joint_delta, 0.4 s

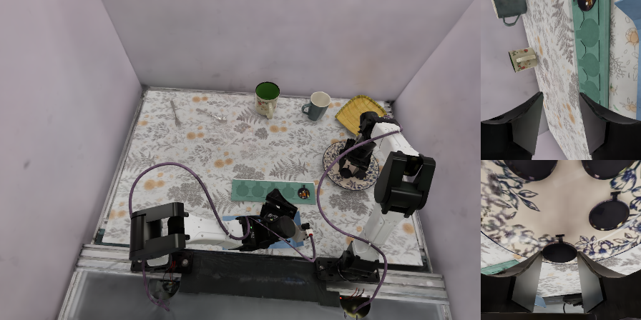R joints -9 117 87 -60 -1 17, 347 -345 49, 1 0 -100, -42 -91 0, 44. L joints -80 99 51 9 -40 54, 204 -64 106, 74 -46 -48, -48 13 -87, 48. Camera -100 44 937, 47 2 -88, 4 -100 0

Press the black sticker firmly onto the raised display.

R488519470555501487490 L630456624091967281501
